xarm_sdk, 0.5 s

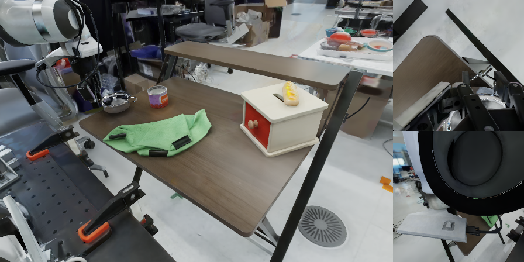R 492 379 32, 0 0 -100, 63 78 0, 36. Camera 275 -385 393, 53 62 -58, 73 -68 -6
arm.set_servo_cartesian([492.2, 378.5, 31.9, -179.8, 0.0, 140.8])
arm.set_gripper_position(346)

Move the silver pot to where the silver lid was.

arm.set_servo_cartesian([491.3, 378.3, 78.1, -179.5, -0.2, 140.7])
arm.set_gripper_position(2)
